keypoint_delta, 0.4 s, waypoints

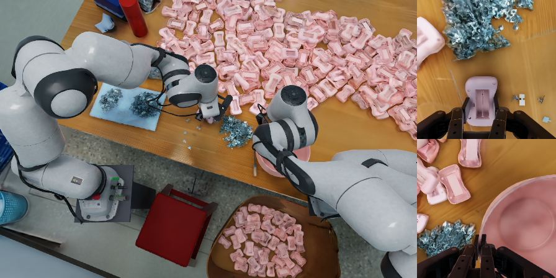R 225 982 298, 0 100 0, 65 0 -76, 7. L -18 1062 410, -1 100 0, -50 -1 -87, 41. Camera 1087, -1 96 27, 100 1 0

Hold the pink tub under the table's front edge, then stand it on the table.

R490463491504501493495501503 L500500500519501535479500464
